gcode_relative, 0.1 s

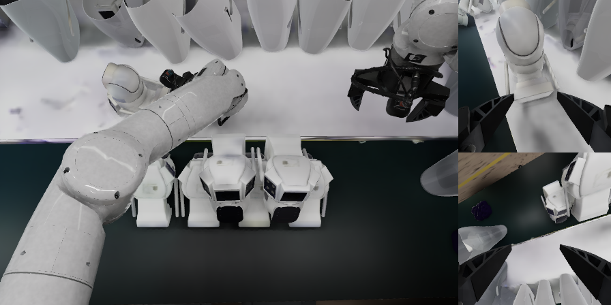R 450 -303 284, -10 -12 -99, 33 93 -14, 90. L 583 163 70, 31 58 -75, 87 -49 -1, 89. Camera 156 -1 851, 34 0 -94, 0 -100 0

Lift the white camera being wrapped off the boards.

T1 G91 G1 X0.0 Y0.0 Z0.0 A0.0 B0.0 C0.0 S89.3
T2 G91 G1 X1.3 Y3.1 Z-1.6 A0.0 B0.0 C0.0 S89.4
